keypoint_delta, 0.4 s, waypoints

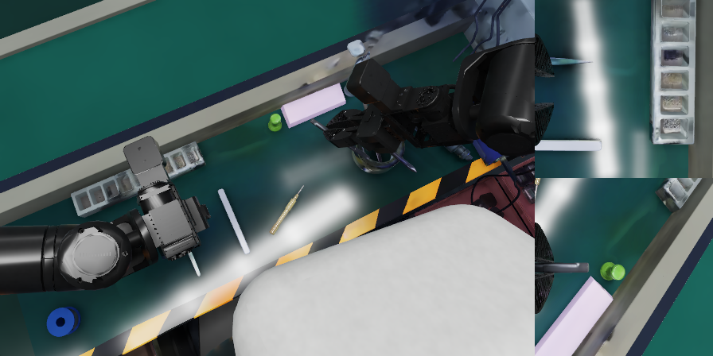R 121 723 267, -51 83 24, 42 0 91, 8. L -149 753 97, -7 98 16, 91 0 42, 23. Camera 846, 0 97 23, 100 0 0

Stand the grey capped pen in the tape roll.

R542504504502480561505480539 L500500500504500502496500498
